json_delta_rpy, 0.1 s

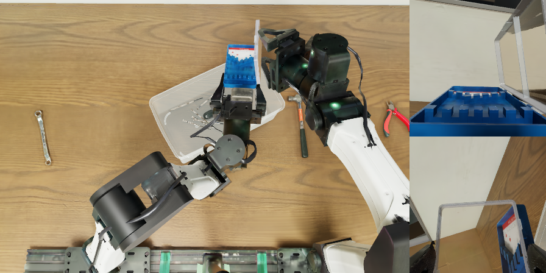R 442 -102 268, 77 51 -39, -35 -17 -92, 70. L 384 -54 228, 98 -9 15, -10 -99 10, 70. Camera 30 25 903, 31 0 -95, 1 -100 0

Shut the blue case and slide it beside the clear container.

{"right": {"position": {"x": 0.4, "y": 2.3, "z": -0.2}, "rotation": {"roll": -4.0, "pitch": 0.6, "yaw": 1.0}, "grip": 0.63}, "left": {"position": {"x": 1.3, "y": 1.0, "z": 0.0}, "rotation": {"roll": 0.0, "pitch": 0.0, "yaw": 0.1}, "grip": 0.63}}
